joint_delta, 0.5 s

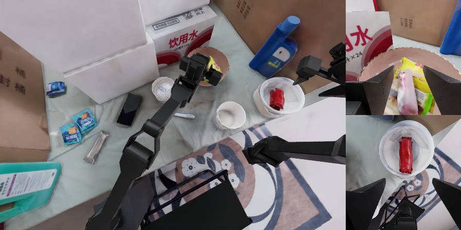R joints -53 83 83 -86 0 0, 154 -506 205, 5 -6 -100, -79 -62 -1, 85. L joints -53 156 132 7 0 0, 447 -277 110, 57 -76 -30, -80 -60 -1, 51. Camera 117 20 594, 30 -12 -95, -37 -93 0

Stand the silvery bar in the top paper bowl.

R500500500500500500501 L500399447464500502513
